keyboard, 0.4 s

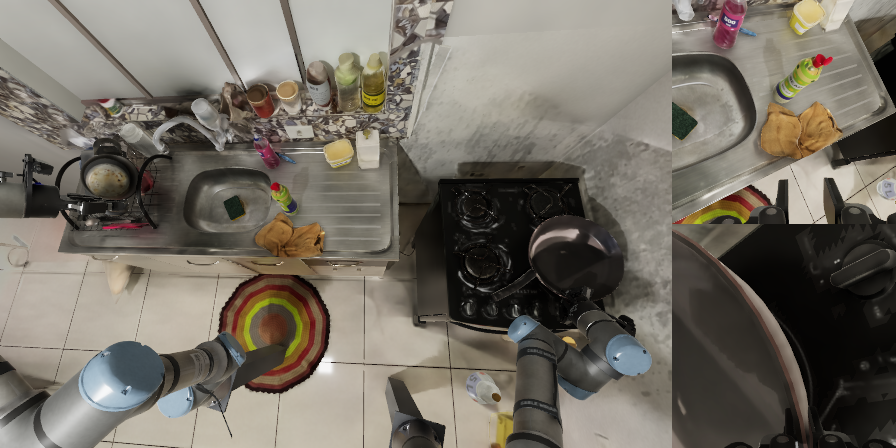R 616 1049 65, 16 86 49, -38 51 -77, 10. L -639 679 275, 54 81 22, 81 -43 -41, 25. Camera 1118, -10 95 29, 99 10 0

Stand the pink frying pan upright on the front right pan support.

R> r2 s1 z22
